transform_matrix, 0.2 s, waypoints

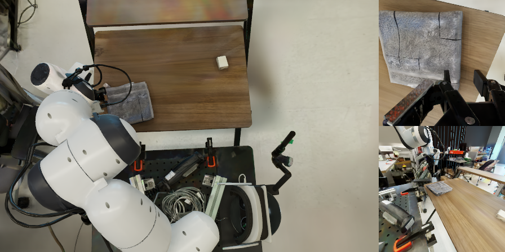R 507 293 88, 8 -24 -97, -25 94 -25, 40. Camera 99 -47 1297, 25 0 -97, -1 -100 -1
matrix: -0.966 -0.248 0.076 0.507 -0.259 0.935 -0.241 0.293 -0.011 -0.252 -0.968 0.088; gripper: 0.040

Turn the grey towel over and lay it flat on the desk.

matrix: -0.967 -0.249 0.062 0.501 -0.256 0.933 -0.251 0.290 0.005 -0.258 -0.966 0.088
